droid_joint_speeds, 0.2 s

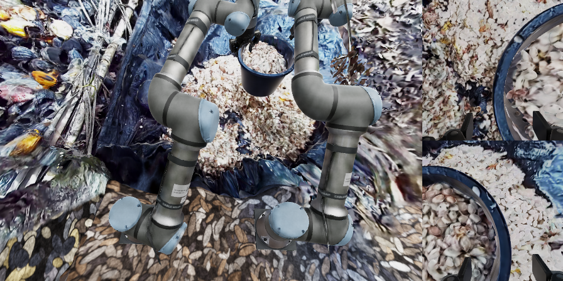R joints -94 -138 -29 -89 106 -26, 849 -405 405, 23 25 -94, 40 -90 -14, 67. L joints -111 -137 -29 -95 91 -45, 731 -140 401, 16 -3 -99, 40 -91 9, 68. Camera -150 -32 1099, 50 3 -87, 4 -100 -1

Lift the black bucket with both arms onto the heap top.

[0.01, 0.02, -0.04, 0.03, -0.02, 0.01, 0.00, 0.01, 0.03, -0.06, 0.04, -0.03, 0.00, 0.00]
